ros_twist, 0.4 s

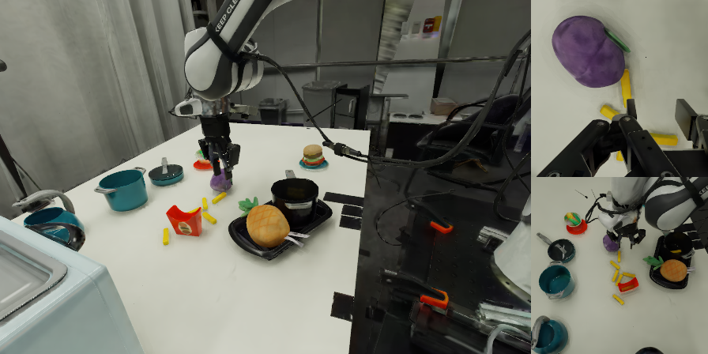R 658 38 90, -1 1 -100, -100 7 1, 42. Camera 183 480 407, 53 -71 -47, -82 -57 -6

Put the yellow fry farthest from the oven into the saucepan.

twist: {linear: {x: 0.014, y: 0.002, z: -0.028}, angular: {x: 0.00, y: -0.02, z: 0.13}}
gripper: {position: 0.042}
